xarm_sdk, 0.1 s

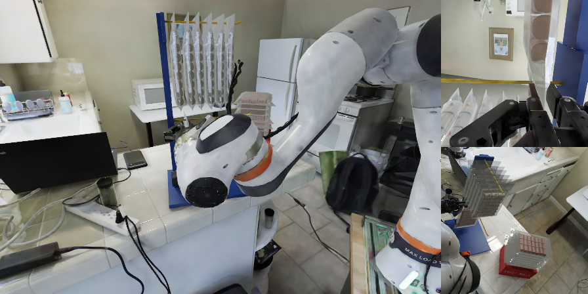R 664 178 254, 70 -71 0, 71 70 0, 16. Camera 264 652 466, 46 -78 -42, -86 -51 0
arm.set_servo_cartesian([663.5, 177.6, 253.6, -27.3, 89.7, -72.7])
arm.set_gripper_position(153)

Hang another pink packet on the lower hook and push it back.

arm.set_servo_cartesian([652.2, 188.0, 253.5, 25.4, 89.9, -19.8])
arm.set_gripper_position(160)
